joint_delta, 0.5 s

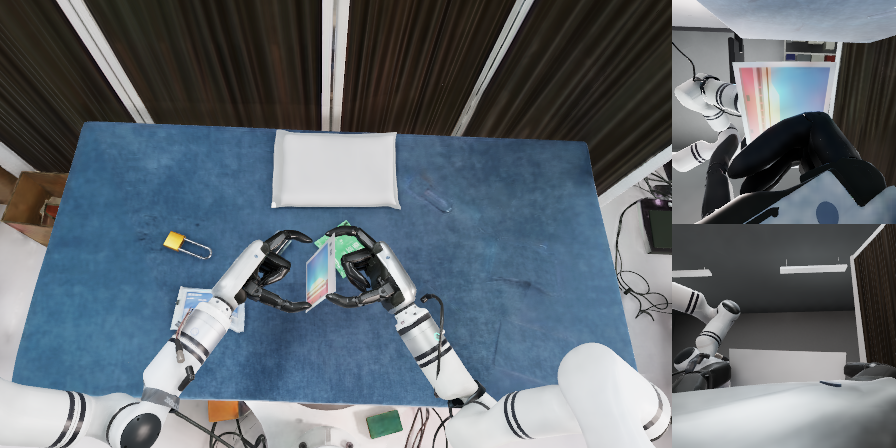R joints 62 -104 -6 -85 -58 85 69, 396 27 247, -5 83 56, 100 6 -1, 89, tips -22 76 136, -30 151 143, -33 83 89, -45 83 72, -61 80 64. L joints -48 -79 -2 -109 56 67 -30, 395 68 204, 3 -100 -7, 100 3 -3, 97, tips 4 72 140, 14 156 144, 23 84 90, 37 81 75, 53 79 68. Camera 199 32 885, 39 -1 -92, 4 -100 3

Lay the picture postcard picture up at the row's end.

R500500500500500500500455t500500500i500500500 L490467491502478511529506i500500500
